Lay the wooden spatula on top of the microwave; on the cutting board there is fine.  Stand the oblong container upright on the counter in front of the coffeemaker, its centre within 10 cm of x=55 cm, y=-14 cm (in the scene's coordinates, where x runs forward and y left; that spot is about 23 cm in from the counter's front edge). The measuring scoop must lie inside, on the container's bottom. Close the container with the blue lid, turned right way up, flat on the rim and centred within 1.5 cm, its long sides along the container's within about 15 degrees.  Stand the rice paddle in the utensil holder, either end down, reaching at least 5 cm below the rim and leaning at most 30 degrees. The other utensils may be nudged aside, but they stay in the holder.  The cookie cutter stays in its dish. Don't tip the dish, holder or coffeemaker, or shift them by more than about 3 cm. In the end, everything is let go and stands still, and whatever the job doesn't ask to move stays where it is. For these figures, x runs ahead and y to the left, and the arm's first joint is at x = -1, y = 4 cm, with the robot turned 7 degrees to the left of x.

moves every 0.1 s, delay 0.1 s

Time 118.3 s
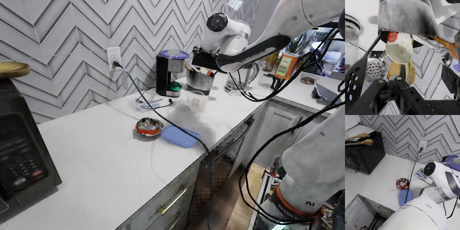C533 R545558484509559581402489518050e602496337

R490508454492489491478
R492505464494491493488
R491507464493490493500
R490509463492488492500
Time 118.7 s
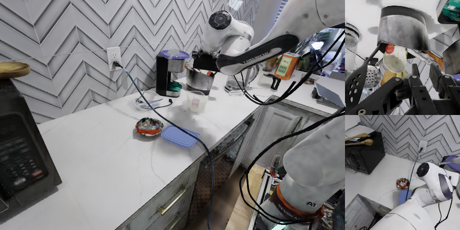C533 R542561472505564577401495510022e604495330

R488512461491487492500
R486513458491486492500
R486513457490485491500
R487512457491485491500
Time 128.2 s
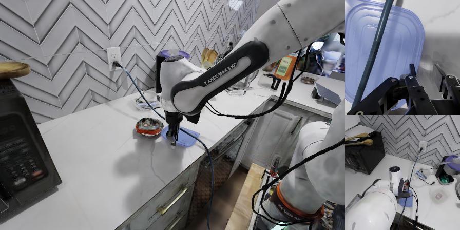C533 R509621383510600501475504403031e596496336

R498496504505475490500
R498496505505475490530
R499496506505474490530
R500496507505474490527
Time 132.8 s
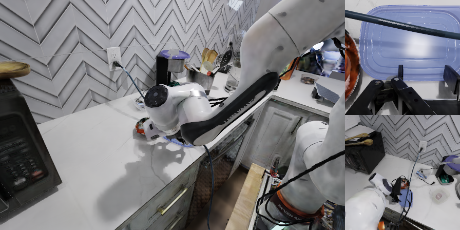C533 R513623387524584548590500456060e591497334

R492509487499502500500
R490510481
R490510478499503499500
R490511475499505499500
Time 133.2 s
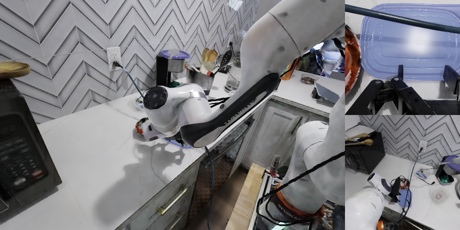C533 R512623385523584549590502455060e591497334

R489511472498507498500
R489512471498508498500
R488513469497511497500
R487514468497512497500
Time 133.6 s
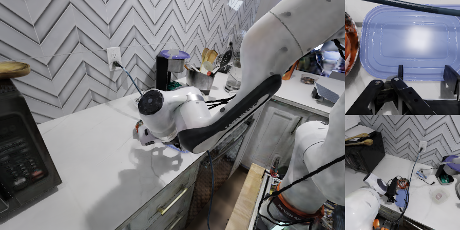C533 R510623378524584549588503452060e590497333

R486515467497514497500
R485515466497515497500
R485516465497516497500
R484516464497517498500
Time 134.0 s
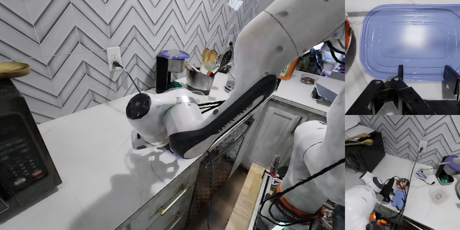C533 R507623371529584546582503442060e586498332

R484516463497518498500
R483516462497519497500
R482517462496521497500
R481517463496522497500
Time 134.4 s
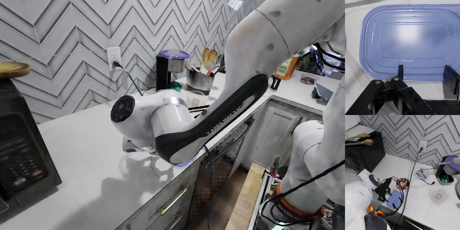C533 R505623363534584542573504432060e582500332

R481517465496522497500
R482517468497520497500
R484518471497518497500
R487518477497513497500
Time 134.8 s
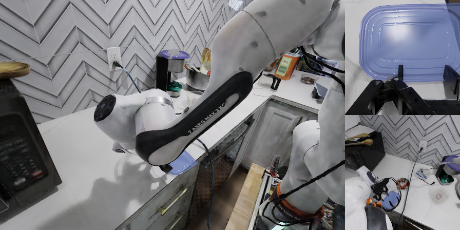C533 R501623355542585533557504418060e576502332

R489518479496511497500
R490519480496510498500
R490519479496510498500
R490519478496510498500
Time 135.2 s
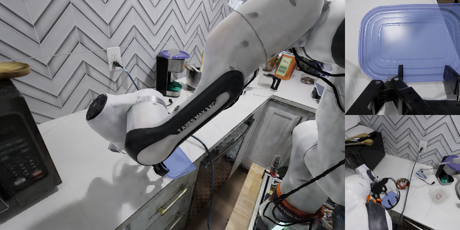C533 R499623352544585529550504413060e573504333

R490519477496510497500
R489519477496510497500
R491519480497508497500
R492519483497506497500
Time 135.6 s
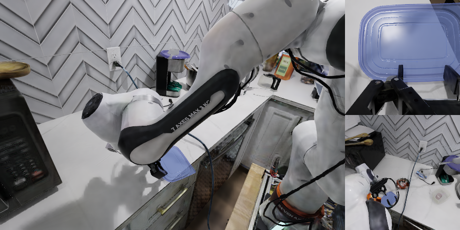C533 R498623350546585526544504410060e571504333

R493519485496505498500
R494520486496504498500
R494519487496503498500
R500500500500500500500
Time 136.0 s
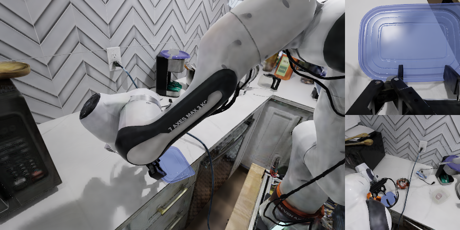C533 R498623349547585525542504409060e570505333

hold
hold
hold
hold
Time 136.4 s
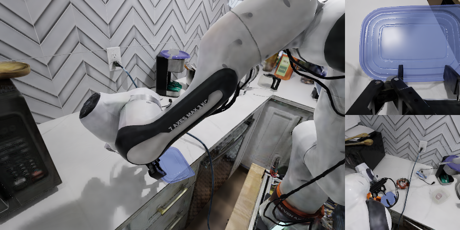C533 R497623349546585525542504409060e571505333

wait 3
R500502500
R501504500
R501505496
R501506492500502500500
R501506489
R501506490
R501507488499502500500
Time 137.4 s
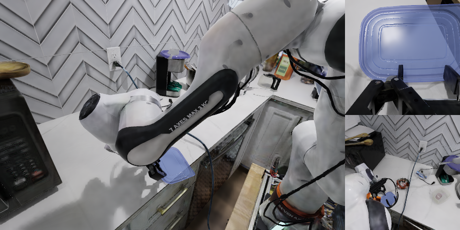C533 R498623348546585525541505409060e571505333

R501507487499503499500
R501507485499503499500
R501507483499504499500
R501507484499504499500
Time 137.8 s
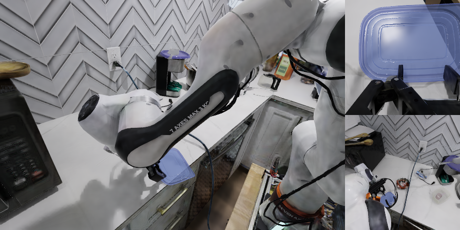C533 R497623347546585526541505409060e571505333

R501507486498503499500
R501507488498503499500
R501507489498503499500
R501507489498503499500
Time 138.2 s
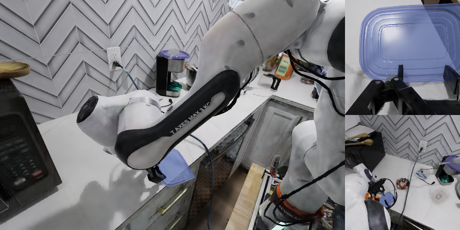C533 R497623346546585526540506409060e571505332

R501508489498503499500
R500500500500500500500
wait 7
R503482499503499503500
R506465499506498506500
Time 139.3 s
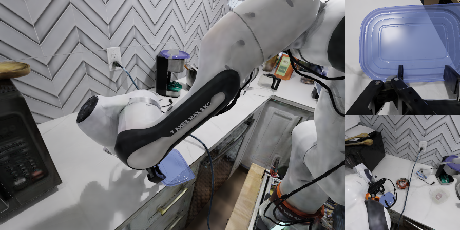C533 R497623346546585526540507408060e572504332

R511460497512496512500
R517460496516495516500
R522468494518494519500
R525476493518494520500
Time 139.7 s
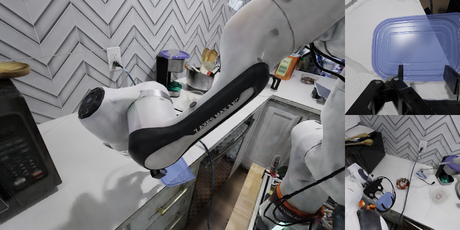C533 R498614346536585537542521412060e581500329

R526481495518494520500
R525483496519494521500
R523485496519494521500
R522486495519494521500
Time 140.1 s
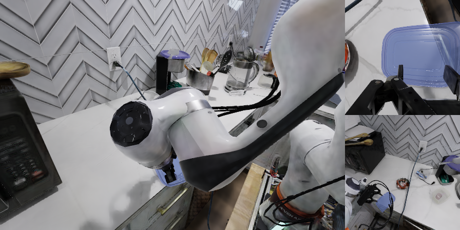C533 R504608344516582556541546421060e597496325

R520489494519494520500
R518490493519493519500
R516494492520493519480
R515496490520493519480
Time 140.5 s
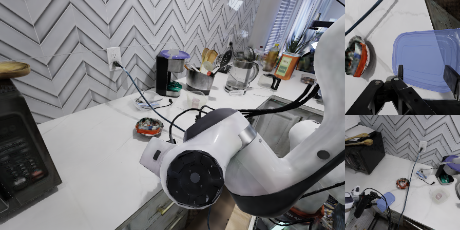C533 R510606342498570572535568435059e609495322

R513500488520493518484
R512503487521493517494
R511505486522493516500
R509510483522493515500
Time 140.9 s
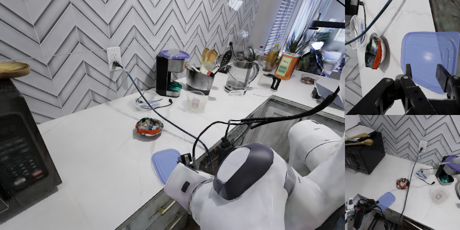C533 R514608338480551583525585454040e612496319

R506516480522494514500
R504521477522494514500
R502527475521494513500
R500530474519495511500
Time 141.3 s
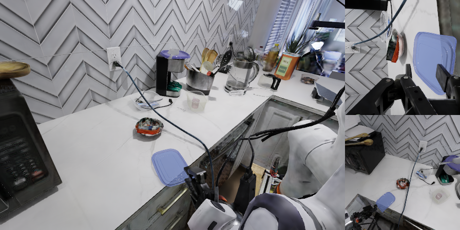C533 R519610335466525591513597478040e601497316

R497528477513497508500
R494528484509500505500
R492525491506501503500
R492520496504502502500
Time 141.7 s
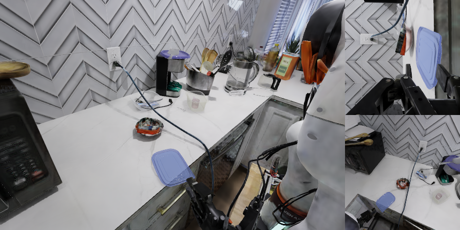C533 R520616331459508591504600494040e577503314

R492516498503502502500
R493513498503502502500
R494511497503501502500
R494510497503501502500
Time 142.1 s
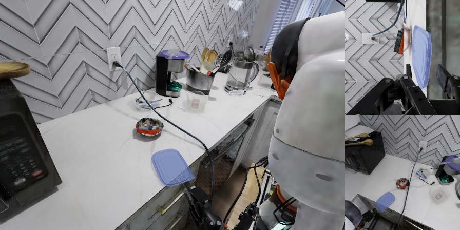C533 R519621331459504591502600497040e566509314

R495511498504501502500
R495508497503501501500
R496506497
R496504496
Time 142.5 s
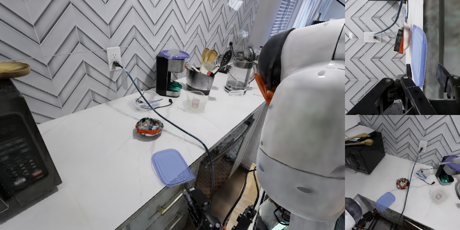C533 R518623332457501591501600499040e562512313

R496501496
R496500496
R496500496
R497501497
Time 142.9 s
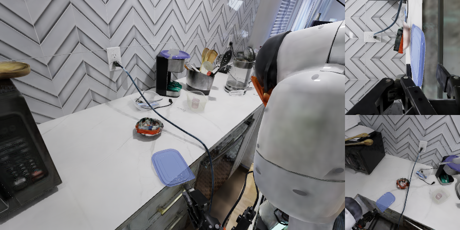C533 R518623332458501591501600500040e561513313

R498502498
R500502499
hold
hold
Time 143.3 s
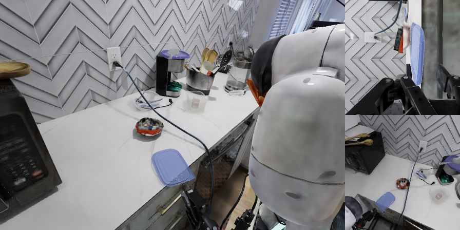C533 R517624331459500591500600500040e559514312

hold
R501498500
R501498500
R501498501
R501498501
R501498501
R501498501
R501498501
R501498501
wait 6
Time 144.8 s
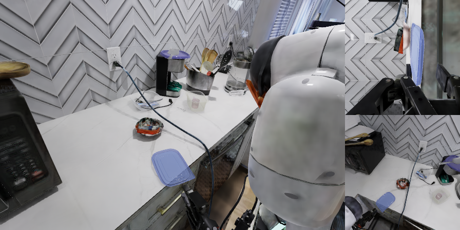C533 R517624331459500591500600500040e559514312

hold
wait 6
R496502507
R493502513
R491503517
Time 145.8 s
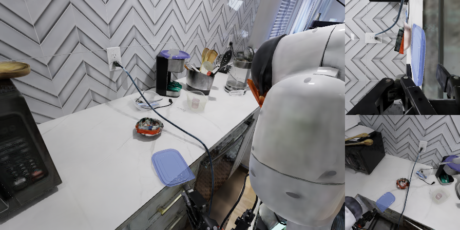C533 R517623332459500591501600501040e559514312

R491503516
R490504515
R490503514
R490503513
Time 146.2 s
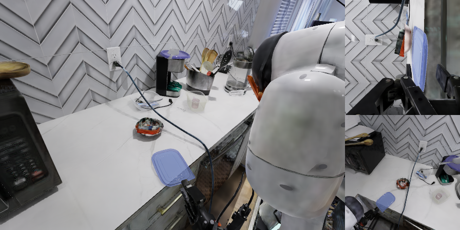C533 R516623335460499592500600501040e560513314

R490503513
R491504512
R491504512
R491504511
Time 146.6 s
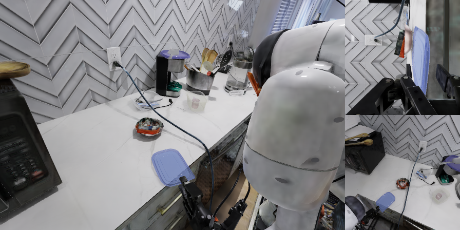C533 R515623338460499592500600501040e560513315

R492504508
R493503506
R494503504
R495504503
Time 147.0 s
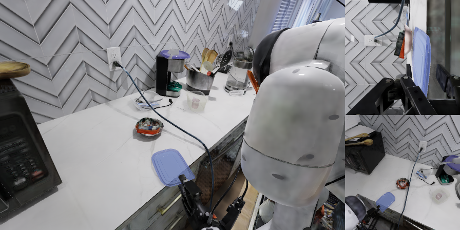C533 R514623340460499592500600501040e560512315

R495504503
R495504503
R496503504499499500460
R497502503499500500460
R498501502499500500464
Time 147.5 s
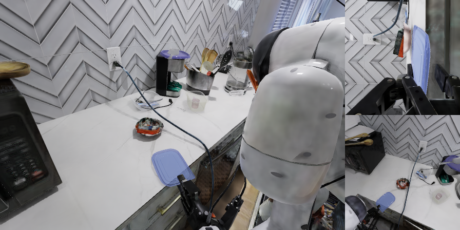C533 R513624340459500591501600500032e560512316

R499501500500500500474
R500500499500500500484
R500500499500500500493
R500500499500500500493
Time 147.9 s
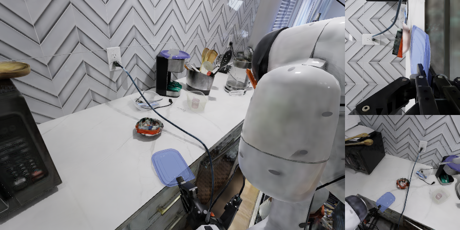C533 R513624341459501591501600500008e561512317

R500500499500500500493
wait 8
R500485499
R500470500
R501458508502501494493
R504452518504502488493
R507454529506503482493
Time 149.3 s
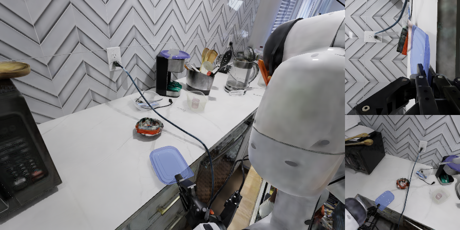C533 R511618340458501591504600501008e567508317

R508459535507503478493
R509464538507504476493
R509468538508504475493
R508470539508504474493
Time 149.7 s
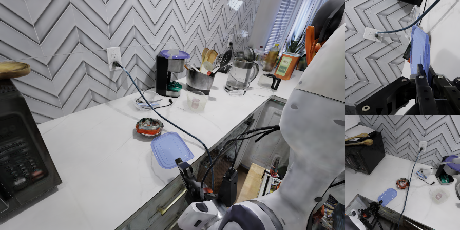C533 R511607349461503592527596508008e585500319

R507472538508503474493
R506473538507503475493
R505473538508502475493
R504474537508501475493
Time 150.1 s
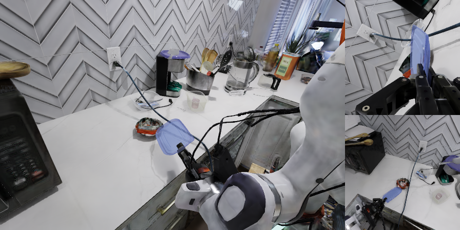C533 R512601358465505594550586514008e598496319

R504475537508501475493
R505478536508501475493
R506479535508500475493
R506482535508500474493
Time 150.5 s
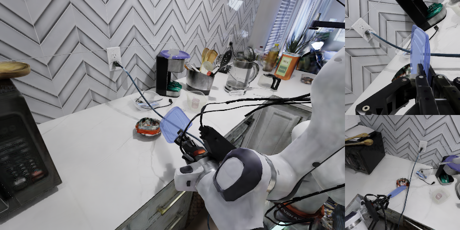C533 R512594368468506594571567520008e608496319

R506483534509499474493
R507485534509499475493
R507486534508499475493
R508488533508499475493
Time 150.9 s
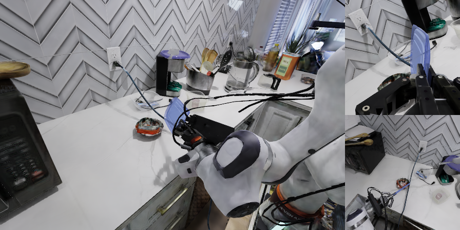C533 R513589378468506595588540527008e616496319

R508488533508498475493
R509490532508498475493
R509491532508498475493
R510493531508497475493
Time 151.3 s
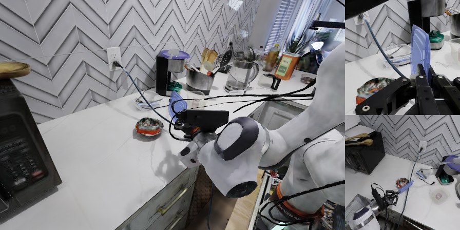C533 R515586386467507594594512532008e621497318

R510494531508497475493
R511495531508497475493
R511495531508497475493
R512496532507497475493
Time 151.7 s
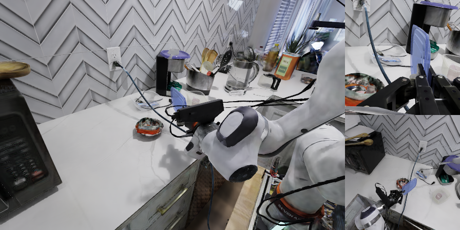C533 R516584395465507593592483536008e624497317

R512497533507497475493
R513497535506497475493
R514498535506497475493
R515498537505497475493
